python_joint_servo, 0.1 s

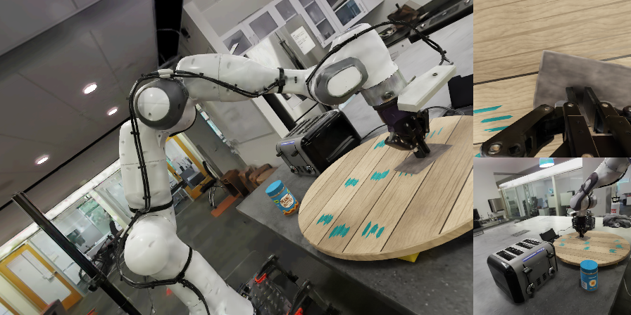R joints -9 33 -15 -100 14 131 -117, 617 -242 71, 1 4 -100, -99 10 -1, 15. Camera 112 -680 432, 27 95 -15, 72 -30 -62
arm.servo_j([-0.150, 0.569, -0.268, -1.744, 0.249, 2.283, -2.035])
arm.gripper.move(0.015)

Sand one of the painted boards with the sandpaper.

arm.servo_j([-0.148, 0.523, -0.280, -1.823, 0.236, 2.303, -2.045])
arm.gripper.move(0.014)
